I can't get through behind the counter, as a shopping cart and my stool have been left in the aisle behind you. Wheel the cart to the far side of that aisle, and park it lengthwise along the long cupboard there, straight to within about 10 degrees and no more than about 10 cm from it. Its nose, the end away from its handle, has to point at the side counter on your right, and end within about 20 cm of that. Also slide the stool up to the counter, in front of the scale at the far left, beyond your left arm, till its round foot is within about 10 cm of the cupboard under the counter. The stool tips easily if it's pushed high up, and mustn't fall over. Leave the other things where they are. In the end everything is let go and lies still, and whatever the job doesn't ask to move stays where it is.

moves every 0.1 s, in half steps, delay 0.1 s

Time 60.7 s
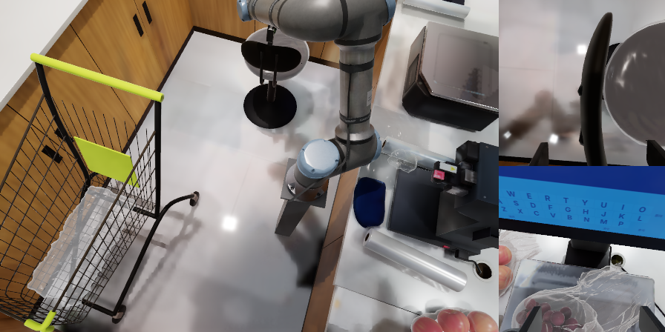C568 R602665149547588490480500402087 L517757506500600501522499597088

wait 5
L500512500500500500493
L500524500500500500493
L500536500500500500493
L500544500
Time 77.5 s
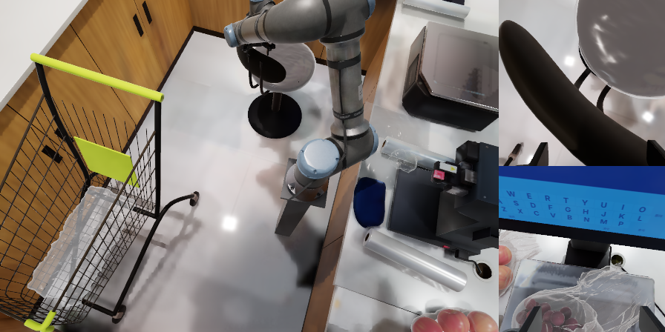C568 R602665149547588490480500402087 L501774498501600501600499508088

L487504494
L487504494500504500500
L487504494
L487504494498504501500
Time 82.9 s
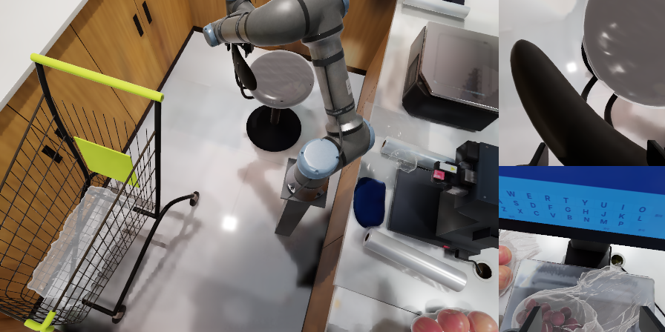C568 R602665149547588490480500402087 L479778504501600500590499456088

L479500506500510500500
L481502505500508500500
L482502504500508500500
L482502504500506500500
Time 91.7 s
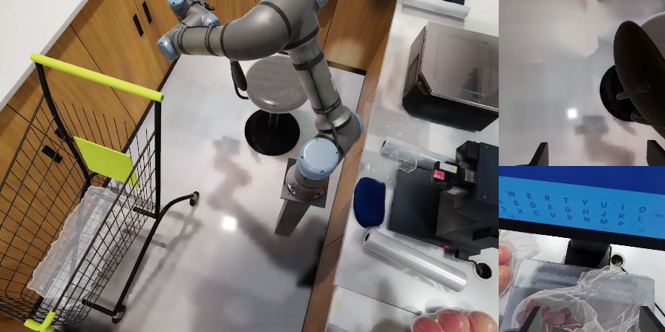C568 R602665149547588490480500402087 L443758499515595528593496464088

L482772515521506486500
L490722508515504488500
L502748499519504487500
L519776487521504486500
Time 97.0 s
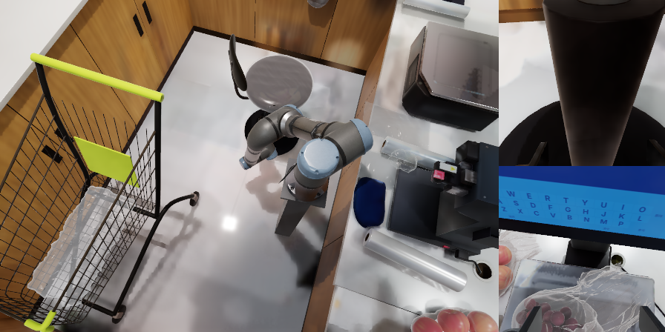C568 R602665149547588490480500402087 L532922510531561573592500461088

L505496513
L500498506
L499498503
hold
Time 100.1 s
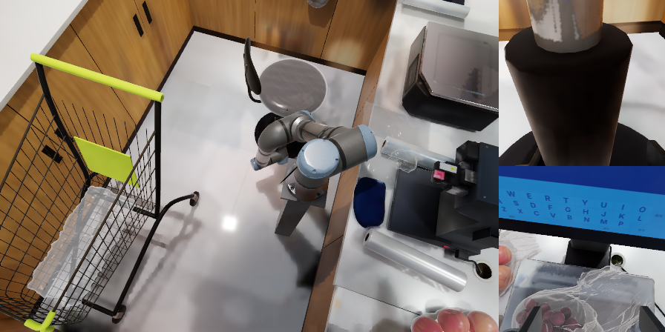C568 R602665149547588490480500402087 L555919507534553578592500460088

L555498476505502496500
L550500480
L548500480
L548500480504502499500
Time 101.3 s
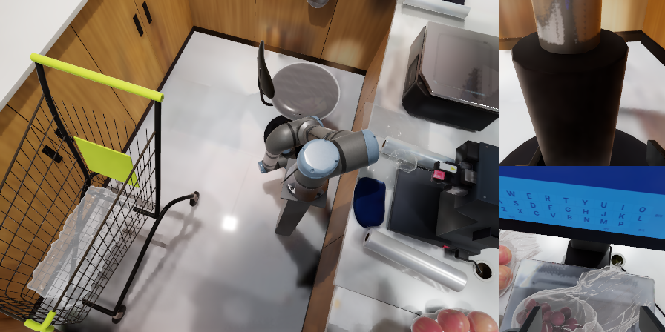C568 R602665149547588490480500402087 L571917501536549579591500458088

L549498478504502499500
L551498477
L551498477504504499500
L551498477
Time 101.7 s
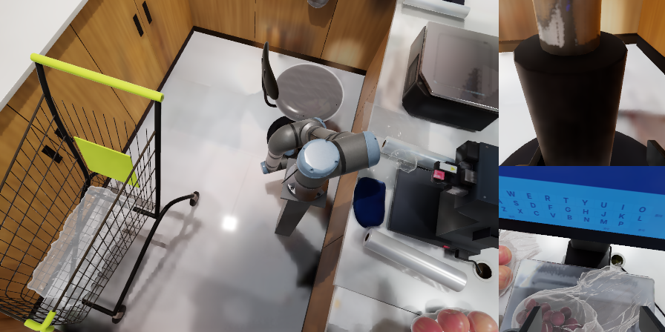C568 R602665149547588490480500402087 L577917498537547580591500458088

L551498477
L546498479503502497500
L546498481
L548498479
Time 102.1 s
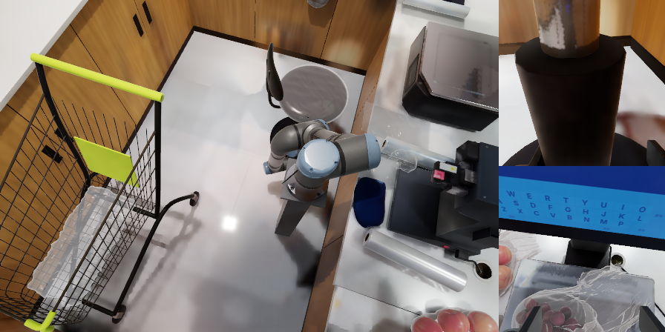C568 R602665149547588490480500402087 L582916496538546580591500458088

L549498478
L551498477502504499500
L551498477
L551498477
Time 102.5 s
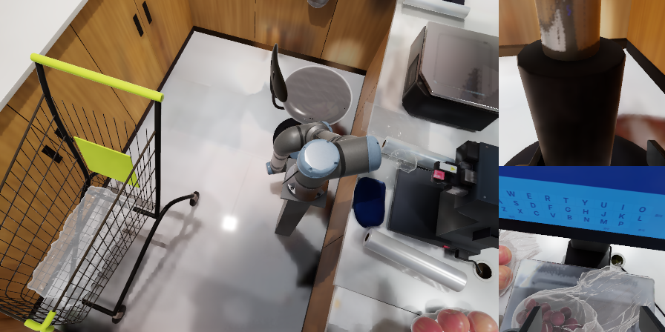C568 R602665149547588490480500402087 L587916494538545581591500457088

L551498477501504497500
L546500479
L544500480
L541500483
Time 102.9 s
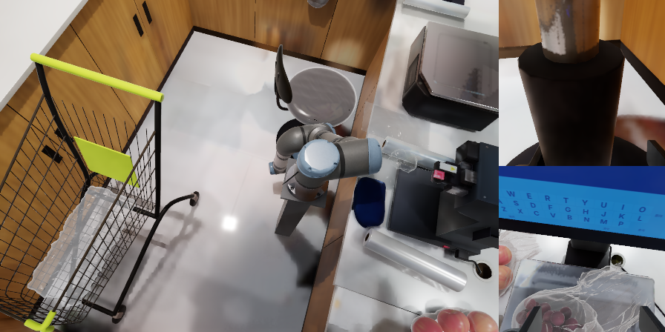C568 R602665149547588490480500402087 L592916492539544581590500457088

L539500484
L537500485
L533500486
L531500487
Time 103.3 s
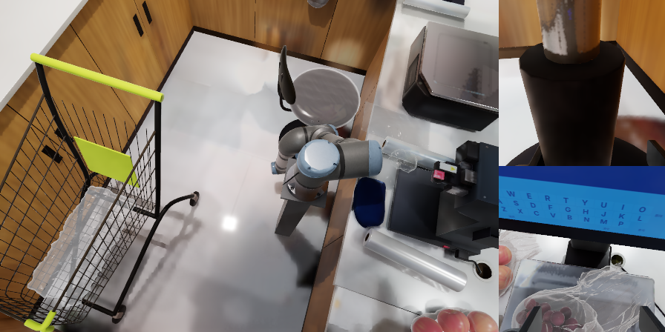C568 R602665149547588490480500402087 L596915491539544581590500456088

L528500488
L526500489502502499500
L524500489
L521500488
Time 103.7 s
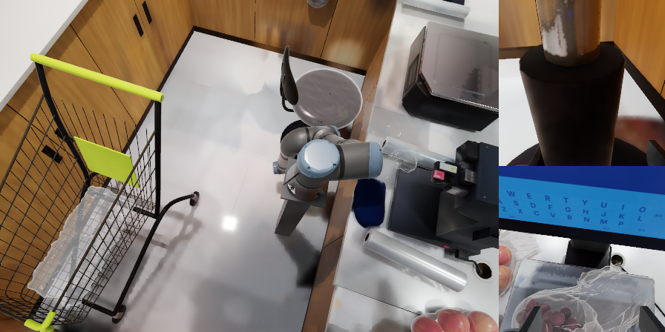C568 R602665149547588490480500402087 L599915490539544581590500456088

L519500489
L519500489
L518502491
L516502492
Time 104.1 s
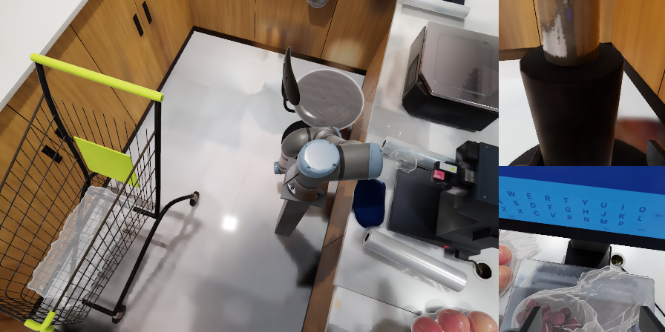C568 R602665149547588490480500402087 L601915489540543581590500456088

L517502494
L515502495
L514502493
L514502493
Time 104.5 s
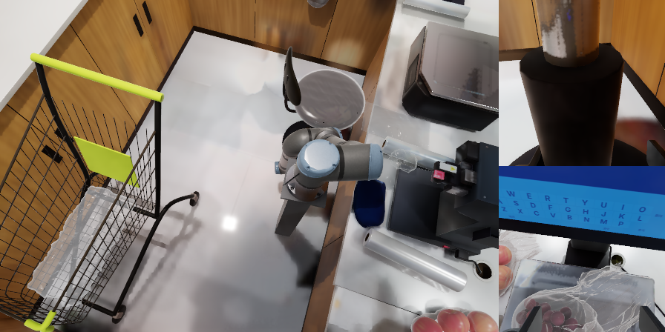C568 R602665149547588490480500402087 L602915489539543581590500456088

L514502491
L514502491
L512502491
L512502491
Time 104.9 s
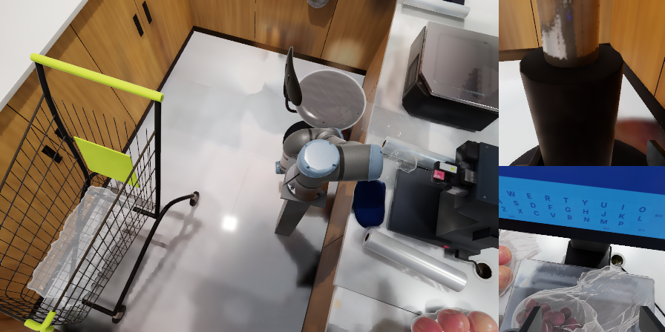C568 R602665149547588490480500402087 L603915489540543581590500456088

L512502493
L515504495
L513504495
L511504496
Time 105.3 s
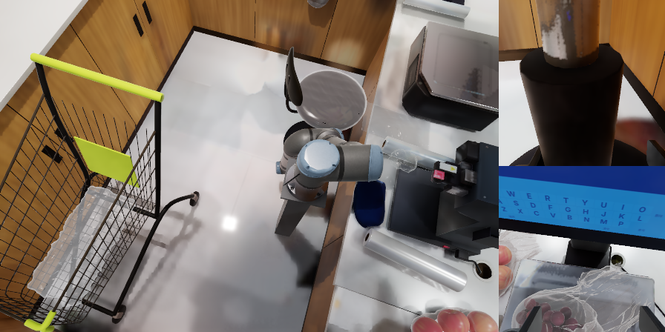C568 R602665149547588490480500402087 L604915488539543581590500456088

L509502495
L507502495
L507502495
L500500500
hold
L498500501
L497500503
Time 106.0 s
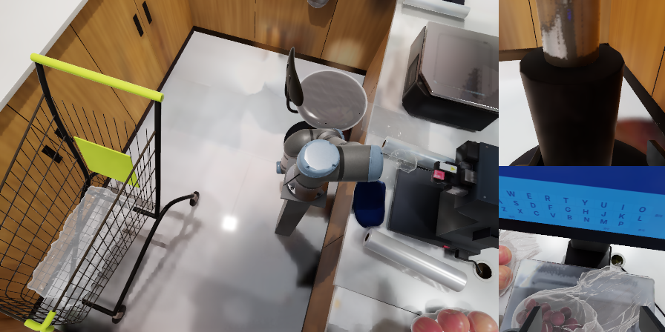C568 R602665149547588490480500402087 L605915488540543581590500456088

L495500504
L496500506
L496498506
L498498505
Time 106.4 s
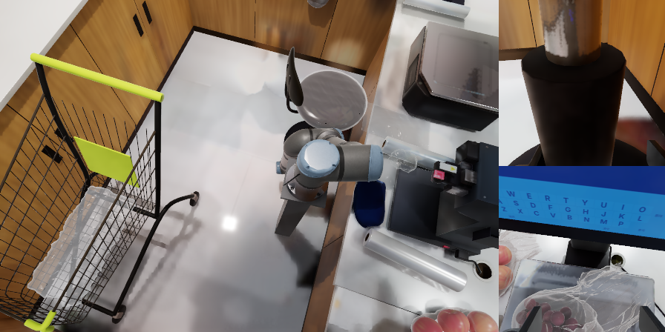C568 R602665149547588490480500402087 L605915488540543581590500456088

L498498505
L499498503
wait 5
L478516480
L435546432
L403572384
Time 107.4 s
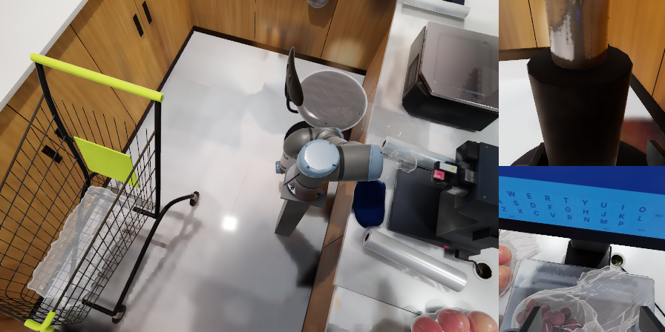C568 R602665149547588490480500402087 L603915488540543581590500455088

L401574368
L425558391
L454536425
L478520457
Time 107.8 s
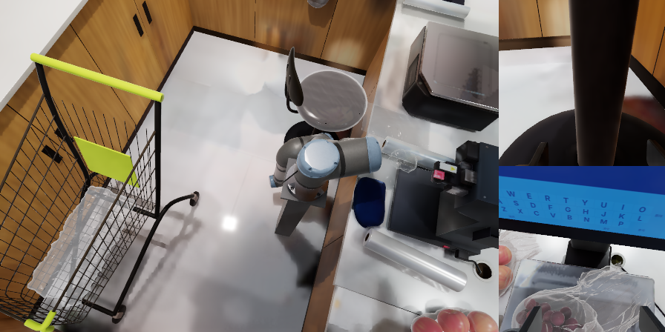C568 R602665149547588490480500402087 L592923475540543581590500455088

L491510476
L497506486
L499502492
L501502496
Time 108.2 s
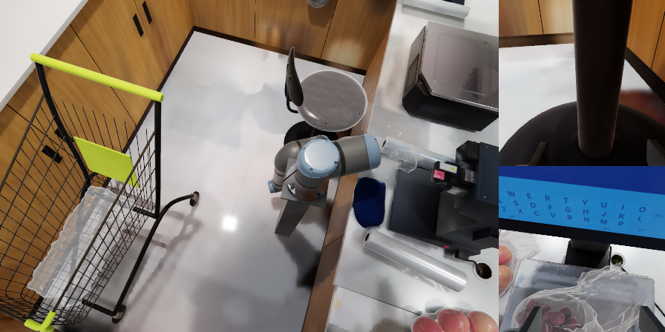C568 R602665149547588490480500402087 L590925471540543581590500455088

hold
hold
hold
hold
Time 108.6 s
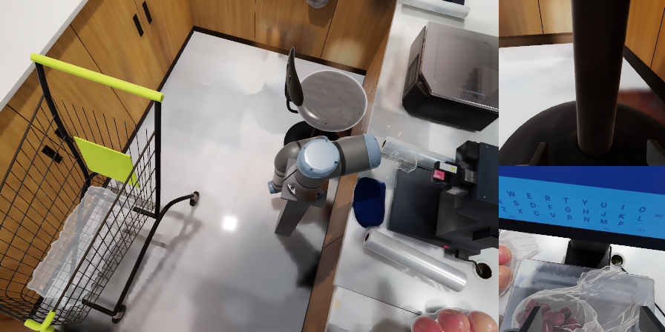C568 R602665149547588490480500402087 L590925471540543581590500455088

hold
hold
hold
hold
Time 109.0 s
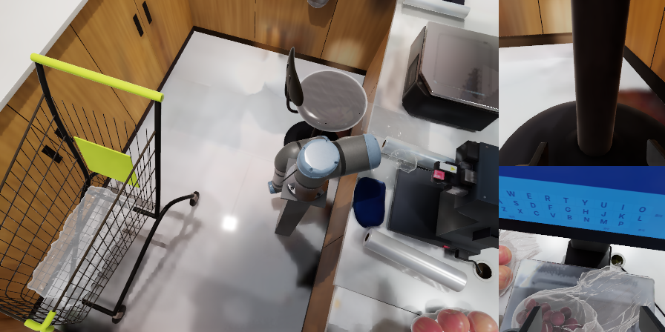C568 R602665149547588490480500402087 L590925471540543581590500455088

hold
hold
hold
hold
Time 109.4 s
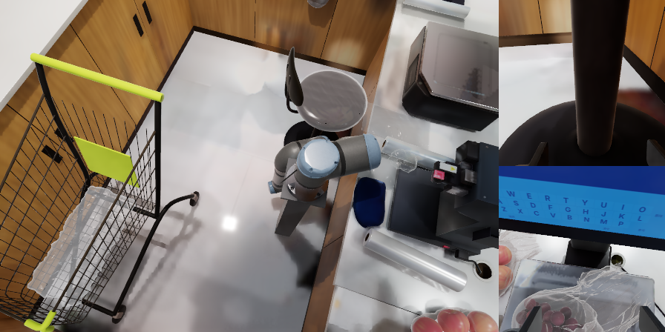C568 R602665149547588490480500402087 L591925471540543581590500455088

hold
hold
hold
hold
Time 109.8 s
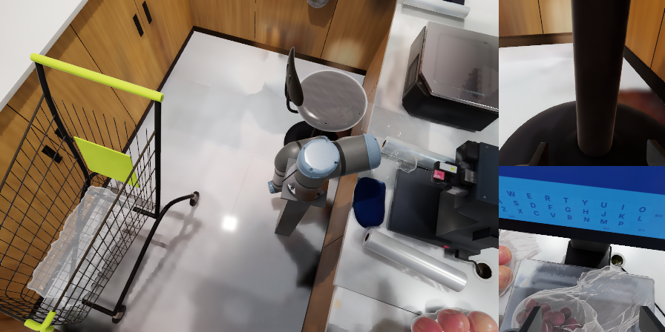C568 R602665149547588490480500402087 L590925471540543581590500455088

done
